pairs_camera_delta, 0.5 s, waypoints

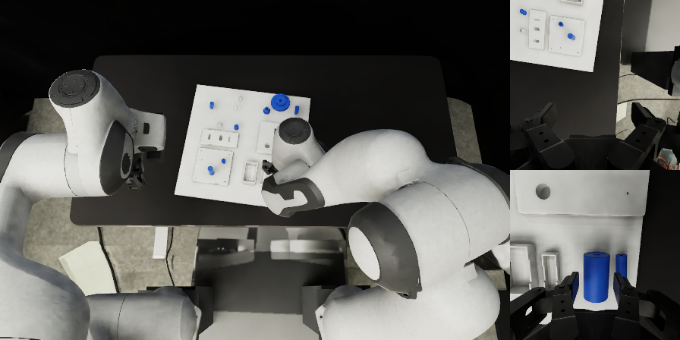R 88 17 1104, 1 31 95, 99 12 -5, 41. L -246 -15 825, 1 30 95, 2 95 -30, 85. Camera 1108, 0 -31 -95

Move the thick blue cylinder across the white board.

R: position x=+0 y=+1 z=+8 rotation rx=+0.0 ry=-0.4 rz=+0.1 grip=-40
